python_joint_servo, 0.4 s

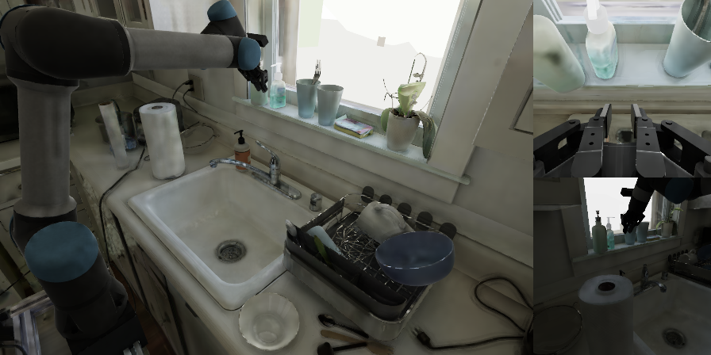R joints -174 -71 79 -131 -93 5, 727 194 372, 54 0 -84, 0 -100 0, 23. Camera 2 -587 665, 59 60 -54, 72 -69 1
arm.servo_j([-3.045, -1.241, 1.385, -2.283, -1.619, 0.081])
arm.gripper.move(0.023)

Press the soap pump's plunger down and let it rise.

arm.servo_j([-2.938, -1.092, 1.210, -1.926, -1.619, 0.197])
